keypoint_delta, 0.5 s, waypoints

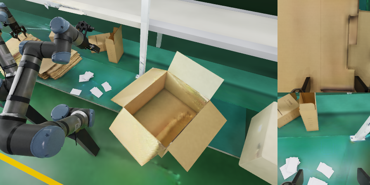R -289 677 781, 20 86 47, 92 1 -40, 88. L -1151 1010 1336, 6 99 -9, 42 6 91, 75. Camera 1115, 0 83 56, 100 0 0

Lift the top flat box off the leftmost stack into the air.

L471467458498500498502501506
